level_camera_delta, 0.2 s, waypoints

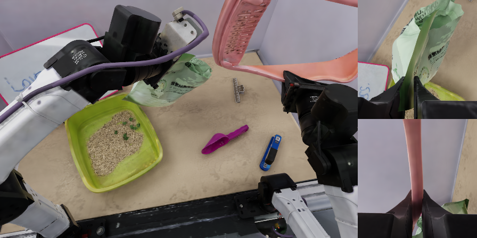R 278 384 395, 24 13 96, 4 99 -15, 8. L -45 371 416, 38 50 78, 67 43 -60, 10. Camera 749, 0 82 57, 100 0 0

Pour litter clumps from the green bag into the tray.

R500500500500500500492 L517453523510496477490
